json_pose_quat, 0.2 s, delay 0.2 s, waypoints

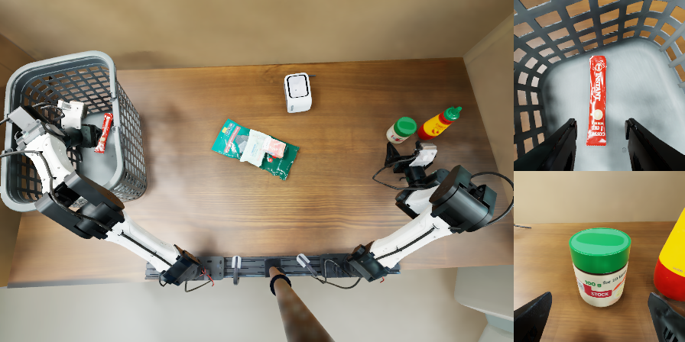R 386 -471 46, 98 3 -19, 3 -100 -2, 98. L 433 581 120, 58 1 -82, -10 -99 -8, 45. Camera 43 34 905, 29 1 -96, -2 -100 -2
{"right": {"position": [0.386, -0.471, 0.046], "rotation": [0.014, -0.772, -0.005, -0.636], "gripper": 0.098}, "left": {"position": [0.433, 0.581, 0.120], "rotation": [0.024, -0.951, 0.059, -0.303], "gripper": 0.045}}

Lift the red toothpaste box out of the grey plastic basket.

{"right": {"position": [0.386, -0.470, 0.047], "rotation": [0.020, -0.771, -0.010, -0.636]}, "left": {"position": [0.428, 0.591, 0.098], "rotation": [0.016, -0.957, 0.035, -0.289], "gripper": 0.046}}
